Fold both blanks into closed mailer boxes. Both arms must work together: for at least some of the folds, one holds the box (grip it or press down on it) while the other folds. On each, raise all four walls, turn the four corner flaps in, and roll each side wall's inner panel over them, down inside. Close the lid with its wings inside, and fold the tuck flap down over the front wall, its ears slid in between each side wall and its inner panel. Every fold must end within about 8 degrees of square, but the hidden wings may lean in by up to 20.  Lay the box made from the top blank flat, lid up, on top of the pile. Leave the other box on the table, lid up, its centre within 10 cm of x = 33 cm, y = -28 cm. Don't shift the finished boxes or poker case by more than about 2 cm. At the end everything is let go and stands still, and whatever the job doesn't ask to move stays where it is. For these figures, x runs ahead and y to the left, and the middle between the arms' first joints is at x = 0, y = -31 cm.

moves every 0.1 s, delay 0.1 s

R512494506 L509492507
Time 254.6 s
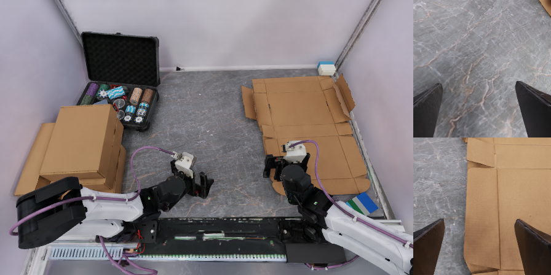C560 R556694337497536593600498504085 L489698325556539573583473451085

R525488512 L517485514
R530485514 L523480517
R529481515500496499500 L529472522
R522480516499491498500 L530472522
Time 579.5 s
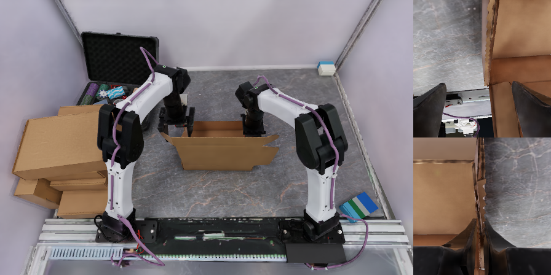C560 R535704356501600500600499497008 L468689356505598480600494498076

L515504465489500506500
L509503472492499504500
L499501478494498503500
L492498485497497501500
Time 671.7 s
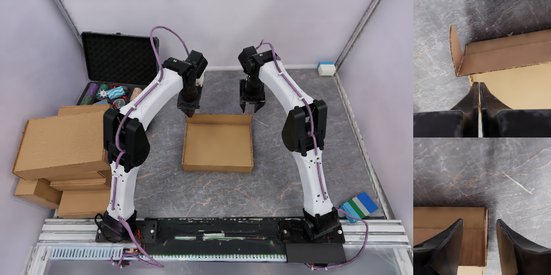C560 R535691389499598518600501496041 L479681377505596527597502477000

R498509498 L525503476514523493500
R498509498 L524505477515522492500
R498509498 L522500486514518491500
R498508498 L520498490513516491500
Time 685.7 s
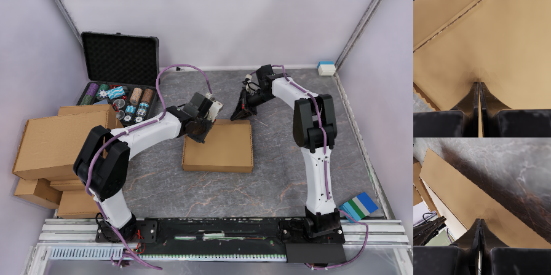C560 R517699386423564501564576495000 L490695360529587540580500441000

R499497500501499503500 L498508497
R498499500 L498508497
L498508497
L498508497
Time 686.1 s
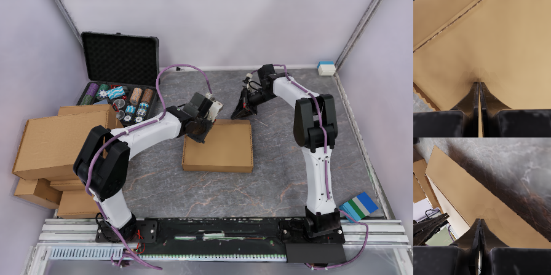C560 R517698386422562501562578496000 L490695360529587540580500441000

R500501499 L498508497
R500502499 L498508497
R500502499 L498508497
R500502499 L498508497
L498508497
L498508497
L498508497
L498508497
L498508497
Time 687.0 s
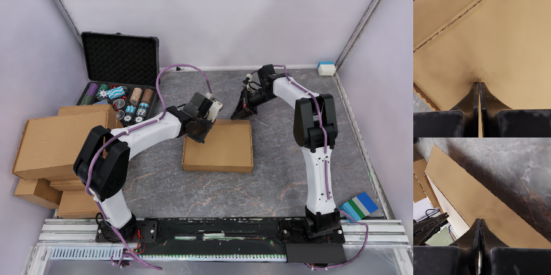C560 R517699385422562501562578496000 L490695360529587540580500441000

L498508497
L498508497
L498508497
L498508497
R500504499497497499500 L498508497
R500509497495493500500 L498508497
R500513496493490500500 L498508497
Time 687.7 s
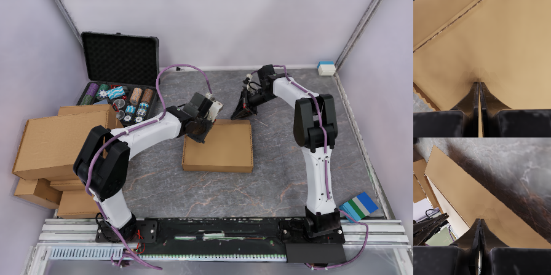C560 R517699386422562500562578496000 L490695360529587540580500441000

R501516491491488500500 L498508497
R501513484489487501500 L498508497
R500508480489487502500 L498508497
R500504478490488502500 L498508497
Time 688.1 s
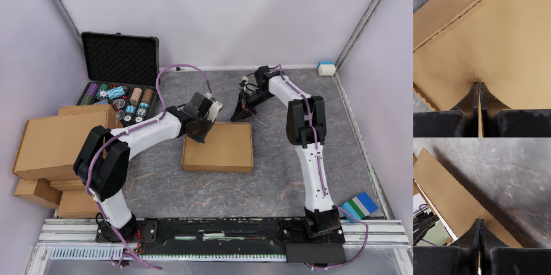C560 R517705387423563490564577497000 L490695360529587540580500441000

R499501476490489502500 L498508497
R498498479492492502500 L498508497
R496496481494494503500 L498508497
R495496482496496503500 L498508497
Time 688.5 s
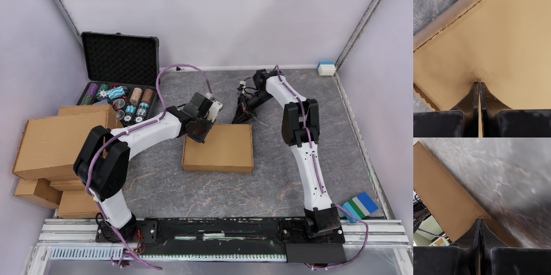C560 R518708383425563481564576496000 L490695360529587540580500441000

R495497483497497503500 L498508497
R495494485498497503500 L498508497
R494485491501497503500 L498508497
R494484491500498502500 L498508497
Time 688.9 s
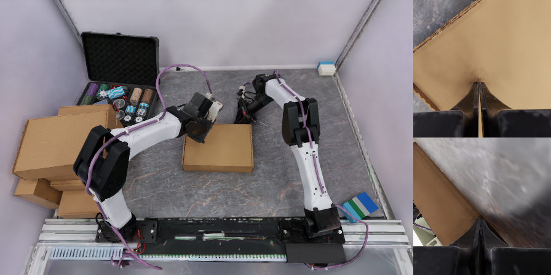C560 R519710380424561477564577495000 L490695360529587540580500441000

R494483490500498502500 L498508497
R494483490 L498508497
R494483491 L498508497
R494483491498498502500 L498508497
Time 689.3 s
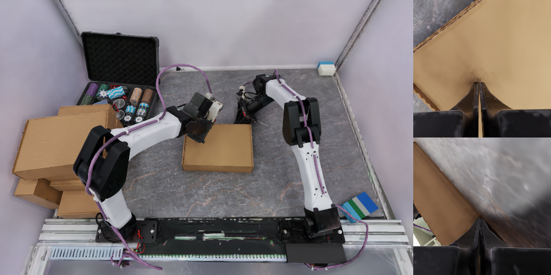C560 R519710380424561478564577496000 L490695360529587540580500441000

R494483491498498502500 L498508497
R493483490498498502500 L498508497
R494483491498498502500 L498508497
R494484491498498502500 L498508497
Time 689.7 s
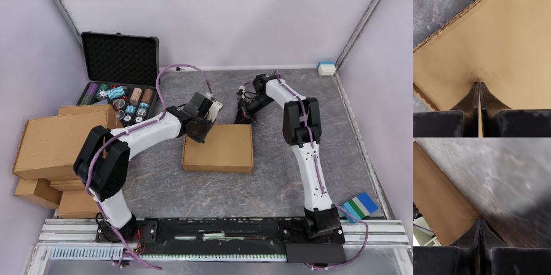C560 R518709379424561478563577497000 L490695360529587540580500441000

R495488493498499502500 L498509497
R498494495 L497508497
R500499497 L497508497
R500501498 L497508497
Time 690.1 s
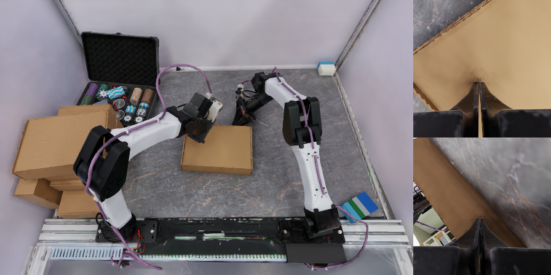C560 R517706378424561477563578497000 L490695360529587540580500441000

R500501498 L497508497
R501501498 L497508497
L497508497
L497508497
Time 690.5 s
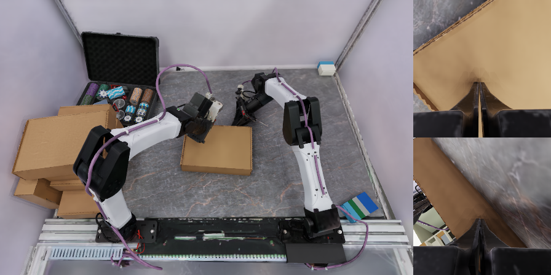C560 R517706377423560477562578497000 L490695360529587540580500441000

L497508497
R501502501 L497508497
R501502501 L497508497
R501502501 L497508497
R501502501 L497508497
R501502501 L497508497
R501502501 L497508497
R501502501 L497508497
R501501501 L497508497
R501501501 L497508497
R501501501 L497508497
R501501501 L497508497
R502501507 L497508497
R504500512 L497508497
R506499517 L497508497
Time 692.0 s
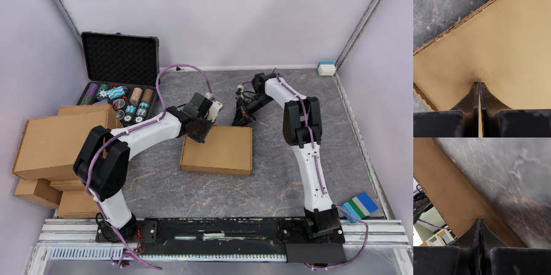C560 R517704377423559476562578495000 L490695360529587540580500441000

R507505522 L497508497
R516503516504505495500 L497508497
R526496510507511490500 L497508497
R535485507510517486500 L497494497
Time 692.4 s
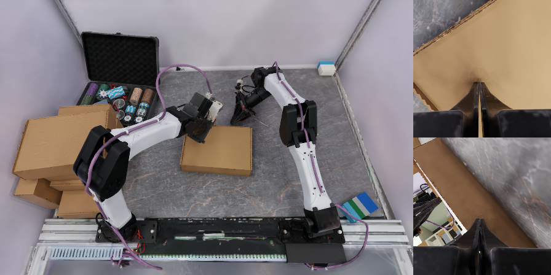C560 R518704377424560473564577491000 L490695360529587540580500441000

R537468522522520484500 L497481497
R537464529527518483540 L497467497
R538474528525515482540 L498454498
R541486526522513480540 L492457505498494497540
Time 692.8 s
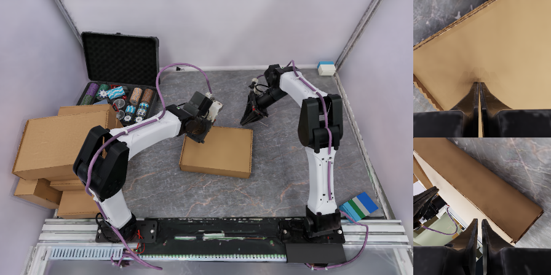C560 R527692375429570490571570490021 L489693360528588538580500441000

R544495522518512479514 L484467507496488495540
R547494519517512478510 L474478507493483494540
R548488519518512478500 L471479511492480492513
R547487517519510479500 L474476513493479490509
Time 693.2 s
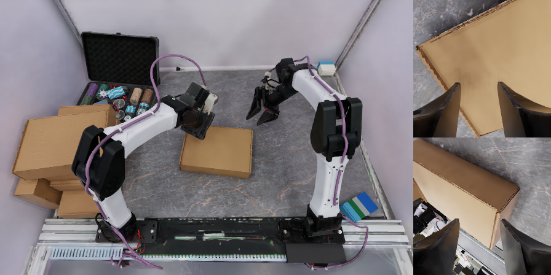C560 R537688374441581502580558490050 L485689362524590536586497450045

R547490515519509480500 L479475513494479489500
R547495513518508480500 L480477512494479489500
R548498513518508480500 L480478511494479489500
R538500518516506484500 L479479512493479489500
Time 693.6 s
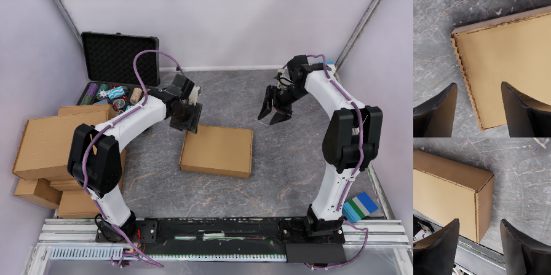C560 R548684371455588513588546489050 L476687366523591534595488470051

R527500522514504488500 L479480512493479490500
R518500527513502492500 L476483517493486490500
R513503526511502493500 L476489519494492492500
R512502525510502494500 L476494519494498493500
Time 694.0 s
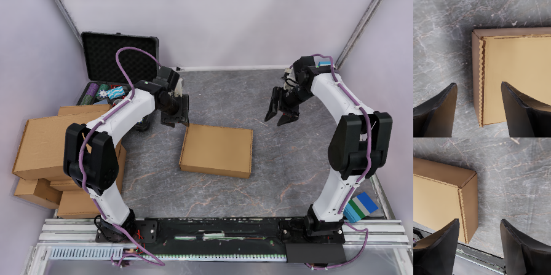C560 R553683370462591518591540489050 L467684372523591533597478492051

R511502524510502495500 L485494511496501495500
R509501522509502496500 L490491508497504495500
R507500519508501497500 L492489507499506496500
R504500514506501499500 L491488510499506496500
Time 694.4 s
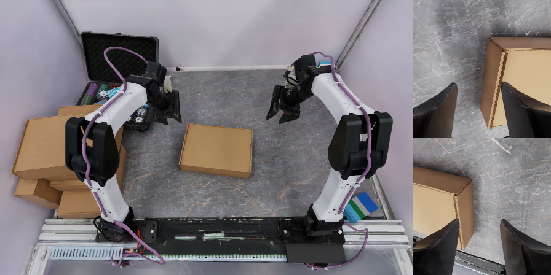C560 R555684374466591523593537490050 L462686375526592529597474496051

R502500509504500500500 L490490509499505496500
R500500505 L490491507499504497500
L493490505499504497500
L494489505500505497500
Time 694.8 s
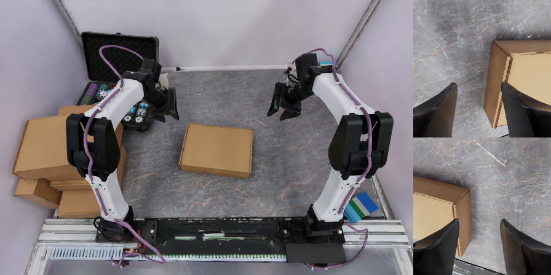C560 R556683376467590527593536491050 L459686378527592527596473496051

R498501498 L494489506500504497500
R498501498 L493490506500504497500
R498501498 L496489504500504498500
R499501498 L498489502501504498500
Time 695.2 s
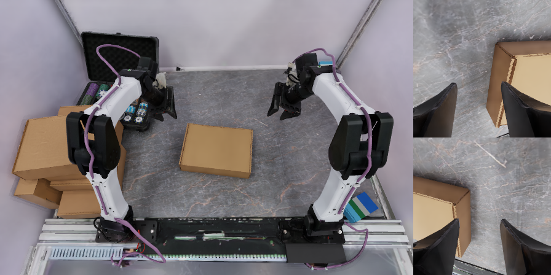C560 R556683376467590527593536491050 L457687380528592526596472496051

R498501498 L500488501501504498500
R499501498 L501488500502504498500
R499501498 L501488500502503498500
R499501498 L500488501502503498500
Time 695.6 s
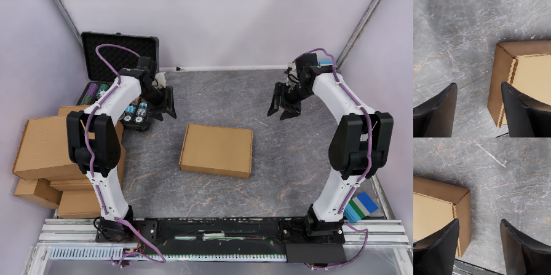C560 R556683376467590527593536491050 L457687380529592525596471495051

R499501498 L500489501502503498500
R499501499 L500490501
L500493500
L500496499
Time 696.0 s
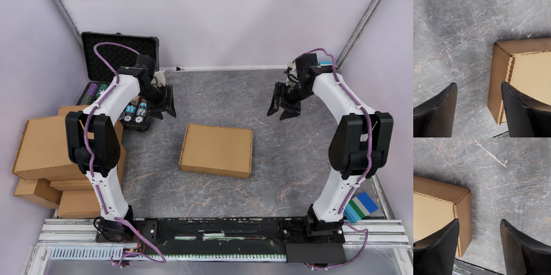C560 R556683376467590527593537491050 L457685380531592525595470493051

L500496500
L500496501
L500496501
L500496501
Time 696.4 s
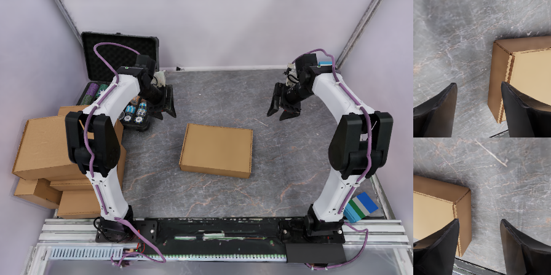C560 R556684376466590526593537491050 L457685380531592524595470492051

L500497501
L500497501
L500497501
L500497501
L500497501
L500498501
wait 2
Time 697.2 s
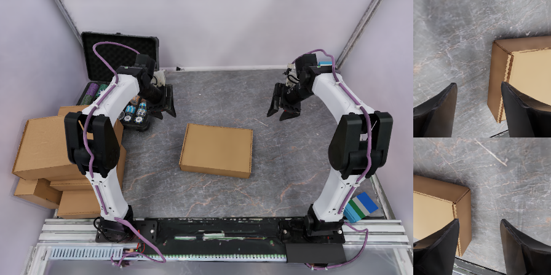C560 R556684376466590526593537491050 L457684380531592525595470492051

hold
hold
hold
hold
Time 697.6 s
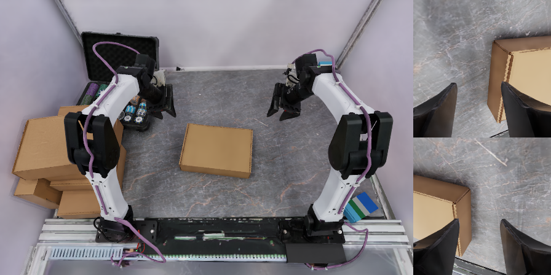C560 R556684376466590526593537491050 L457684380531591525595470492051

hold
hold
hold
hold
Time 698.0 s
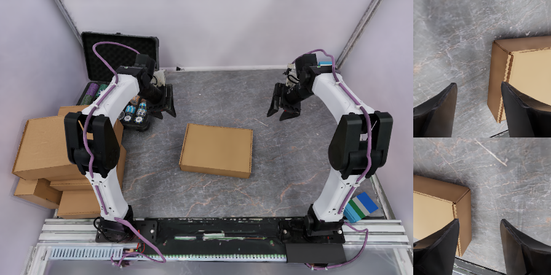C560 R556684376466590526593537491050 L457684380531591525595470492051

hold
hold
hold
hold
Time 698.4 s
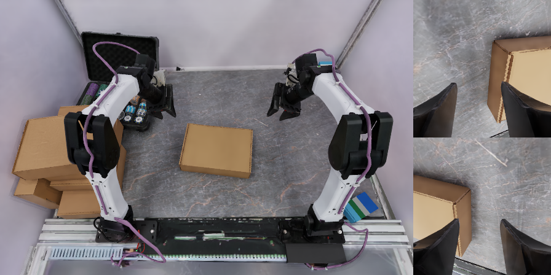C560 R556684376466590526593537491050 L457684380531591525595470492051

done
